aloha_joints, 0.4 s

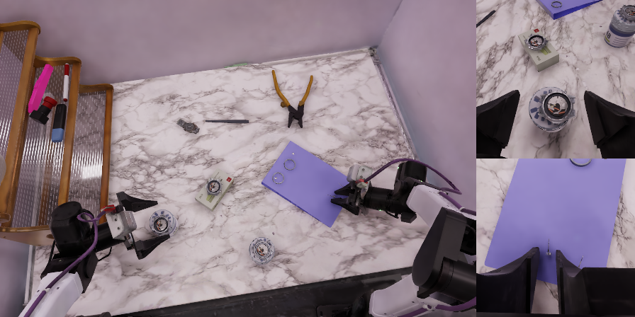R joints -25 104 50 -37 -62 -92, 308 -300 27, 37 80 -47, 91 -41 1, 21. L joints 4 69 21 13 69 35, 252 174 108, 36 -91 -21, -93 -37 -3, 84. Camera 74 -24 891, 39 -1 -92, -6 -100 -1
[0.070, 1.203, 0.359, 0.229, 1.202, 0.610, 0.99, -0.444, 1.815, 0.877, -0.638, -1.081, -1.603, 0.24]

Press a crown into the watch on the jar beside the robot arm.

[0.063, 1.243, 0.398, 0.135, 1.244, 0.679, 1.00, -0.444, 1.815, 0.877, -0.638, -1.081, -1.603, 0.23]
